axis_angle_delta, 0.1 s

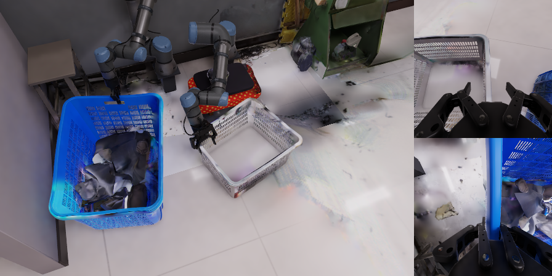R 333 -587 353, 17 2 -98, 94 -31 16, 26. L 799 -214 303, 50 16 -85, 25 -97 -3, 87. Camera 1612 -508 1650, -54 19 -82, 35 94 -1

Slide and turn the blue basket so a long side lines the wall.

right position: 0.2 -0.9 0.5; rotation: -0.37 -0.88 0.31 1.1; gripper: 0.0
left position: 0.0 0.0 0.0; rotation: -0.70 0.69 0.19 0.1; gripper: 8.7
